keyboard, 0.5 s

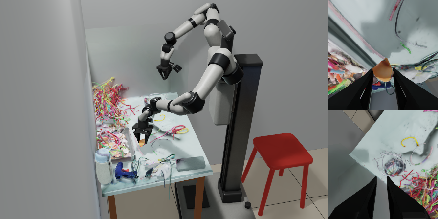R 6 1065 1908, 0 100 0, -53 0 -85, 21. L -118 1205 1455, -5 98 -20, 95 -2 -31, 39. Camera 1280, 0 56 83, 100 0 0

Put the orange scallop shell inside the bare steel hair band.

L> d89 f20 w35 x5
